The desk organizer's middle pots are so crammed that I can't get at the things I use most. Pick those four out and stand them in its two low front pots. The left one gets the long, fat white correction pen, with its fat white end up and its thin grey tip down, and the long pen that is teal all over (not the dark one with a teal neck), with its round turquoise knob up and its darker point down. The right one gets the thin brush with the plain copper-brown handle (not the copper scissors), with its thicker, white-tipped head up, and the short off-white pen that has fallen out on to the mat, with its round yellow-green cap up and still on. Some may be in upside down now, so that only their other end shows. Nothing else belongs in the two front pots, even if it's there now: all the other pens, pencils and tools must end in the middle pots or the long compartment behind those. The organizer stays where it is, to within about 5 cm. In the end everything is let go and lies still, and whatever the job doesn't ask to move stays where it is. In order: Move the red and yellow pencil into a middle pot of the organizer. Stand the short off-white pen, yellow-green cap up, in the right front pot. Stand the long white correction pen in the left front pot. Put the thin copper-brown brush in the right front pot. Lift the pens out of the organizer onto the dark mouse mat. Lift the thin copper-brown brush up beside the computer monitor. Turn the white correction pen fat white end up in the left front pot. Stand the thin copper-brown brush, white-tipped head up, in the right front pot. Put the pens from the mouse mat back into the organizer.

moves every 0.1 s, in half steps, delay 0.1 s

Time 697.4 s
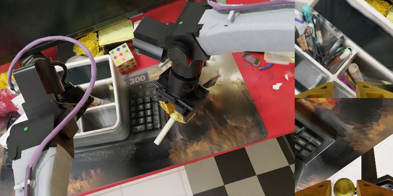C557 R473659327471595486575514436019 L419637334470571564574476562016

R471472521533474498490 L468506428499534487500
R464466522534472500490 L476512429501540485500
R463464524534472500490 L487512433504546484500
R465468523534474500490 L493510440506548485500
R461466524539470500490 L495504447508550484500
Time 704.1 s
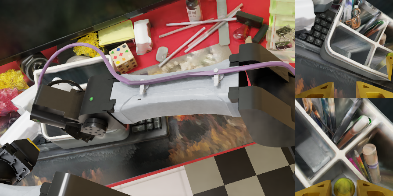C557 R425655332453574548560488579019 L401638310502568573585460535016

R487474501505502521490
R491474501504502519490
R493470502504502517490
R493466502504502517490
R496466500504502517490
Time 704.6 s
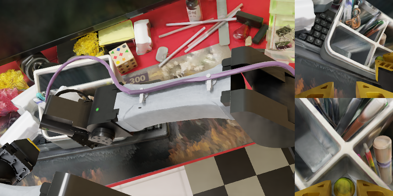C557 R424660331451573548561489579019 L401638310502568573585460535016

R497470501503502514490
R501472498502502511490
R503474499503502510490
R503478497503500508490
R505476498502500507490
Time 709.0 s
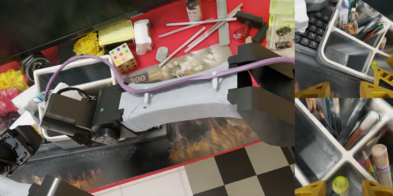C557 R423656331446569549562493578029 L401639319507575566585461536023

R503480499 L464506561475484499506
R501472496 L463504580468486499500
R513458494502500501500 L461506586468486499493
R523448492501500503500 L459506579468482499493
R523452492 L470508551475484499500
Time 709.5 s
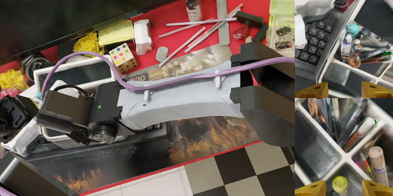C557 R423652331446569549562492578029 L395640335507585552582465546023

R533444493502500507500 L482508530479486498500
R541454494502502505500 L494508510481488499500
R545466494502502505500 L498508510484492498500
R537470497503500508500 L502508505486496497500
R529476496503500510500 L505510498488498498500
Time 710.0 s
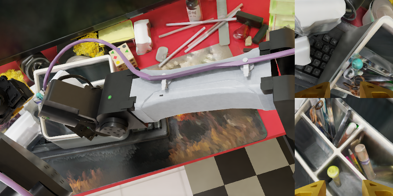C557 R430643330444567550562493578029 L391640341503589546579469553023

R520478499505500510500 L507508494490498498500
R513478501504500512500 L509506493492500499500
R511478500505500510500 L508506495493500497500
R513480501503500510500 L508506495493500497500
R514480503504500512500 L508504497494500498500
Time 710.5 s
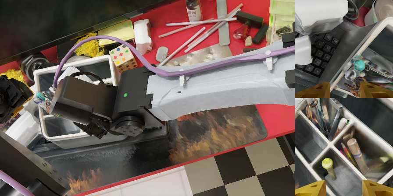C557 R434641330443564551563495578029 L391641340504590544579470554023

R516484502504500512500 L505504498
R509486504503500510500
R500486504503500508500
R496488505503500508500
R499490504502500505500
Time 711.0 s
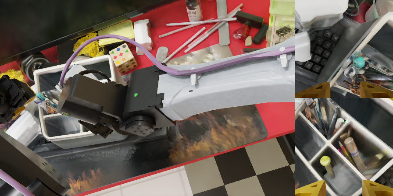C557 R436640329441562551563496578029 L392641340504590543578471555023

R499490504
R499492504
R500492504
R501494503
R501496503
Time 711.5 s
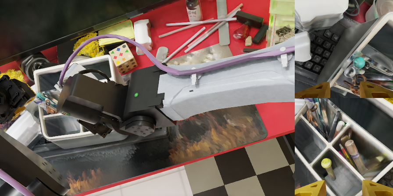C557 R436639329440561551563496578029 L392641340504590543578471555023

hold
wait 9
L503504503500504500500
L506508507501508503500
L507512509501510503500
L509516510501510503500
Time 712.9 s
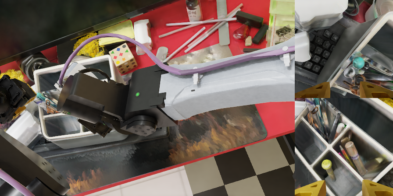C557 R436638330439561552563497578029 L392641341505590543579471554023

L507522509501510503500
L507526509503510503500
L505530508503510503500
L505532508503510503500
L502528511505508504500
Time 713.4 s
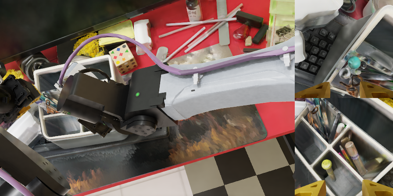C557 R436638330439561552563497578029 L394644341506591542580471552023

L502530511505506504500
L502528511505506504500
L502526511505506504500
L500526511505504504500
L501522509505504504500
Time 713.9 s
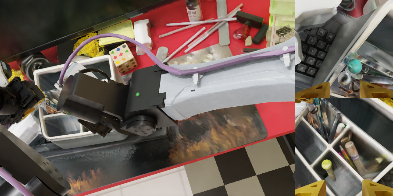C557 R436638330439561552563497578029 L395647342506591542581471551023

L500518506
L497514507
L498512506
L498512506
L500512504
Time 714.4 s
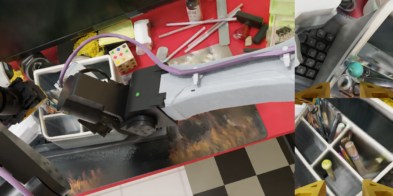C557 R436638330439561552563497578029 L395648342506590542582471550023

L500510504
L499504504
L499498504
L500500500500500500500
hold
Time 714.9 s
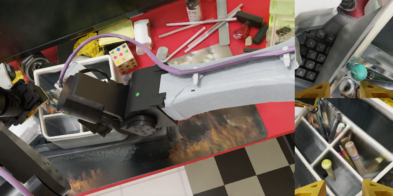C557 R436638330439561552563497578029 L395649342506590543582471549023

hold
hold
L500500500500500500477
L500500500500500500477
L499500497498500499488
L499500497498500499488
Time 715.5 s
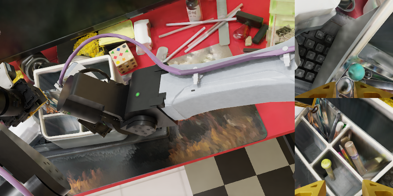C557 R436638330439561552563497578029 L395649343506590543582471549012

L499500497500500500488
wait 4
L498498499
L498494499
L496484500
L495474502
L488454504
L483440506
L479428505498498499490
L480424501
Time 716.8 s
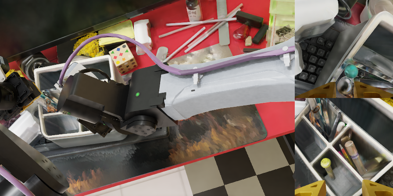C557 R436638330439561552563496578029 L393641345504589545584472547012

L482418495496498500490
L485418490496498500490
L491418486496498505490
L492420482495496507490
L504436474493498508490
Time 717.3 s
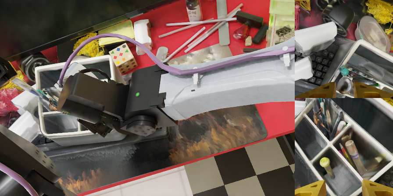C557 R436638330439561552563496578029 L389623348499587549586476545012

L512450468490500509490
L529480458487506512490
L540490451485510516490
L538490457490508515490
L539492459492508514490
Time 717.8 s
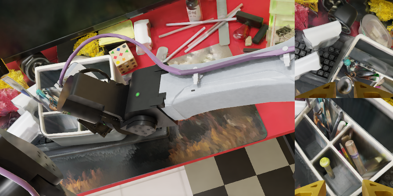C557 R436638330439561552563496578029 L391619343494589545589484543012

L533500463493506512490
L529508468493506512490
L522504476496506511490
L515496482499504513490
L506488490504502512490
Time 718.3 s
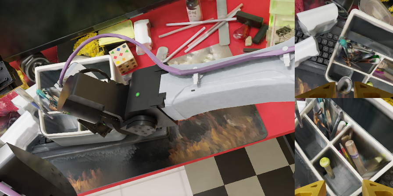C557 R436638330439561552563496578029 L397622338494592540591489540012

L505488491504502512490
L507490492504502512490
L510492491503504514490
L510492491504504512490
L504486495504502512490
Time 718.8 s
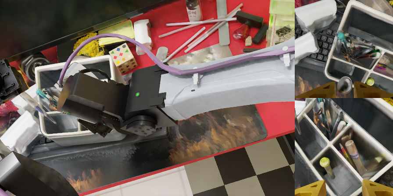C557 R436638330439561552563496578029 L400624336493592539592491537012

L499484497505500510490
L497484501505498508490
L498484499505498508490
L498484499505498508490
L499484497503498508490
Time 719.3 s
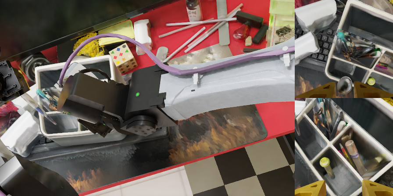C557 R436638330439561552563496578029 L399624336491591540593493537012

L500486500504498506490
L500490500
L497496501
hold
hold
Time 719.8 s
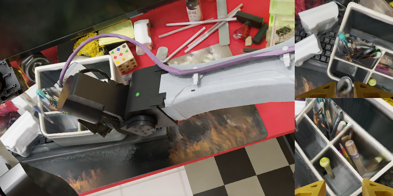C557 R436638330439561552563496578029 L400622336488590541593495537012

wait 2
L499506502
L499510504501502498490
L495520507
L495528509500506500490
L492542510500506500490
L492548510500508500490
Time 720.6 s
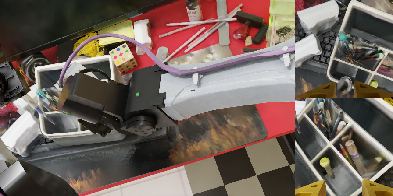C557 R436638330439561552563496578029 L399626336489591540593495537012

L490556509502508501490
L490558509503508503490
L491554507505508504490
L490542505507506505490
L489526506509506505490
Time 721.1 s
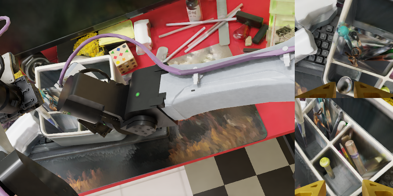C557 R436638330439561552563496578029 L399640336491592538594495535012

L488518504509504504490
L489516502507504503490
L491516501506504500490
L495514502506504500490
L496512500506504500490
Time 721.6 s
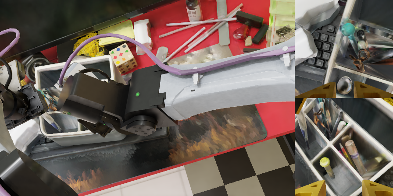C557 R436638330439561552563496578029 L398645336490592539594496535012

L496512500506504500490
L496508500504504500490
L497504501504504500490
L497502501504504500490
hold
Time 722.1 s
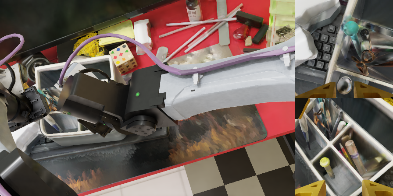C557 R436638330439561552563496578029 L398647336489591540594497535012

hold
hold
hold
hold
hold
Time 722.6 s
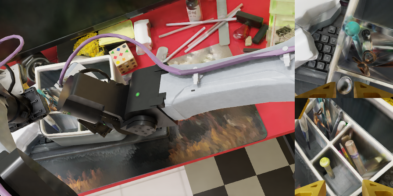C557 R436638330439561552563496578029 L397647336489591541594496534012

hold
hold
hold
R510494497501496503500 L502502501501500498524
R517486496501492503500 L503502499501500498524
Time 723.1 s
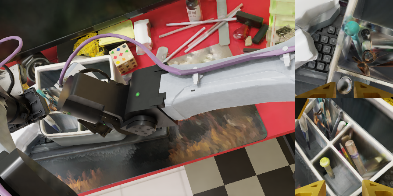C557 R436639330440561551563496578029 L397647336490590541594496533016

R537464493502482505500 L503502499501500498519
R546422487504474517500
R556390487506470524500 L497494501
R556378489506466528500 L497490501
R546392486505466526500 L497486501
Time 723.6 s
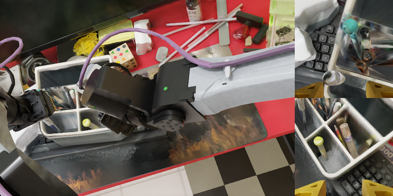C557 R448635328435561545553495585029 L398648336491591541594495533035

R547408484505464521500 L497472503
R547418479505462519500 L496456505
R539430481506466517500 L497434503
R531436482504472517500 L503422499498502499500
R513452483503480514500 L515434495494508498500
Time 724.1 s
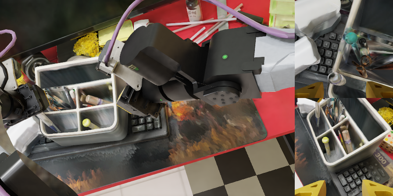C557 R458623327424555535539496592029 L396639338488588545595497532035

R501468485503486510500 L526450493491516496500
R498478489501490509500 L544482498486526497500
R498478493501492509500 L555500506485536499500
R498478493501494509500 L564522518484544502495
R498474495501494509500 L567532526486550503495
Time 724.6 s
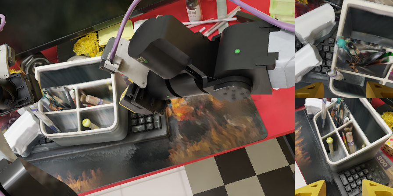C557 R459623326423555531535496594029 L401633339491589545598500519033

R499472497501496509500 L550532519489538502500
R498474499501498509500 L543540516487534501500
R497480501502498507500 L539544517487532501500
R496486500 L539544521489532502500
R497492501 L530538518491524501500
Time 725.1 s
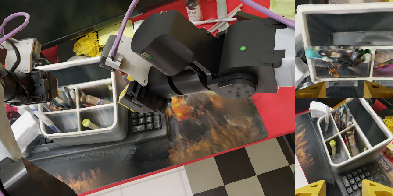C557 R459620325420553529533497594029 L409636342498590543600504497030

R497496501 L523534517493522502487
R497496501 L521528519493520502487
L522530521493520502493
L523530519494518500500
L520530516494514500500
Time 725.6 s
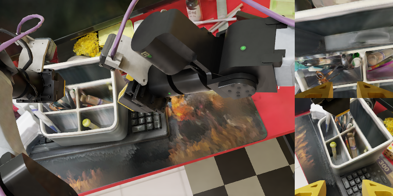C557 R459620325420552529533497594029 L412639344500591542599506487018

L520528516494514500500
L520528516494516500500
L516526515492512499500
L513524511493510497500
L512522509493506497500
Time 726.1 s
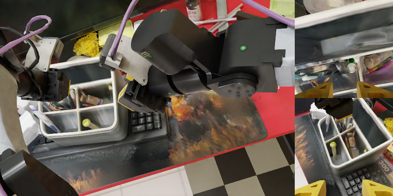C557 R459620325420552529533497594029 L414640345501591542598508481018

L510520508494506498500
L510518508494504498500
L510518508494504498500
L509518505494504498500
L504512501
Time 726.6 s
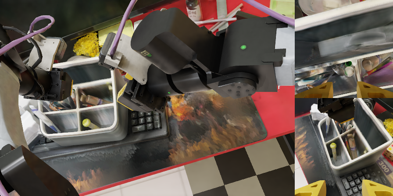C557 R458619325420552529533497594029 L415642346503591540598506479018

L502506501
hold
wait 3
L501506498500494500500
L503512497502490501500
L504514495501488503500
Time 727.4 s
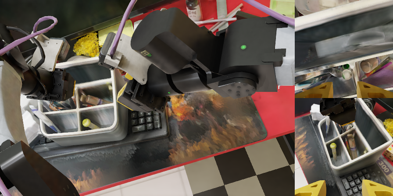C557 R458619325420552529533497594029 L416644346504592539597505478018

L501508498503486503500
L494498500506484507500
L489496500508484507500
L490494498507486509500
L490498498505488508500
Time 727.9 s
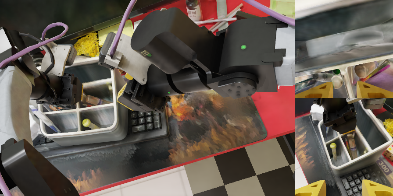C557 R458619325420552529533497594029 L417649346503592539598504482018

L487504499503490508500
L500500500500500500500
hold
hold
L500496496
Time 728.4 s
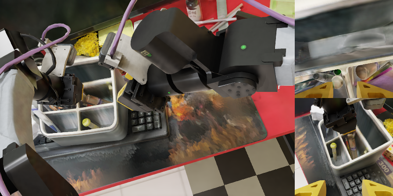C557 R458619325420552529533497594029 L417649347502591541598506483018

L501496496
L501496496500500500482
L501496498500500500482
L501498496
L501498496
L501498496
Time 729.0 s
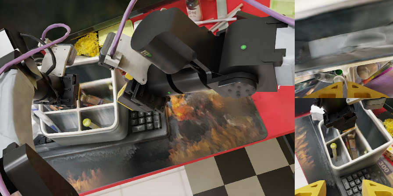C557 R458619325420552529533497594029 L417649346502591541598506483000

L501498496
L501498496
L501498496
L501498496
L501498496
L501498496
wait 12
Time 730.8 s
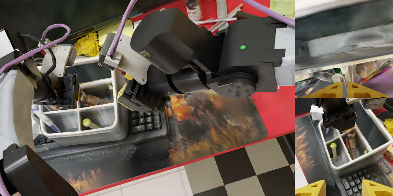C557 R458619325420552529533497594029 L417648346502591541598506483000

hold
L497496501500498500519
L496492500499496502519
L492492499499494504513
L487490499500492504500
L487492501502490507500
L486492503502490507500
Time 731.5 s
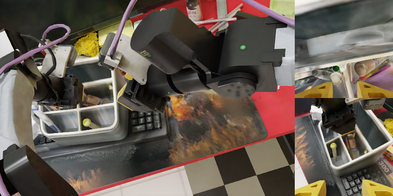C557 R458619325420552529533497594029 L418648346502591540598505483018

L486494503502490507500
L486498503500492506500
L486498503500492506500
L486498503500492506500
L488498504500494506500
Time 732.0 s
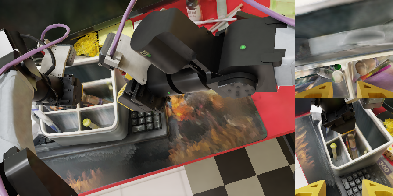C557 R458619325420552529533497594029 L417648345500592540599506485018

L492498505500496504500
L495496507
L497496507
L497496507
L497496507
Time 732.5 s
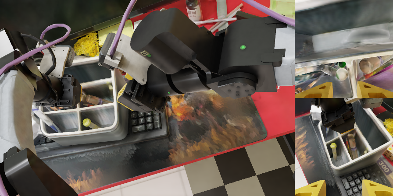C557 R458619325420552529533497594029 L416648345498592539599508487018

L497496507
L497496507
L498496506
L498496506
L498496506
L499498504
L499498504
hold
L499502504
L499506504
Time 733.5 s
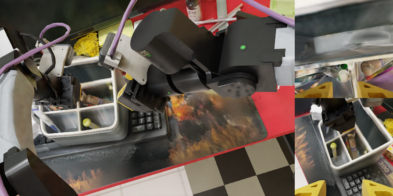C557 R458619325420552529533497594029 L416647346497591541599509487018

L499512502
L499516502
L500520500
L501524498
L501528496
